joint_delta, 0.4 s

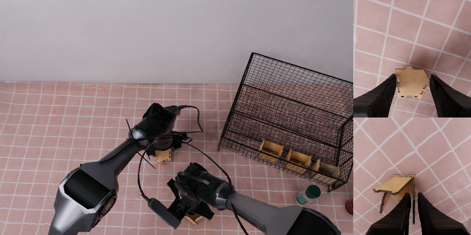R joints 49 107 -68 1 55 -91, 211 -31 50, -1 -1 -100, 64 77 -2, 12. L joints -34 130 -104 -1 66 -48, 384 45 38, 1 0 -100, 25 -97 0, 51. Camera 18 8 939, 47 0 -88, 0 -100 1

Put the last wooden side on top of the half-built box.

R496466466502566517499 L500500500500500500489
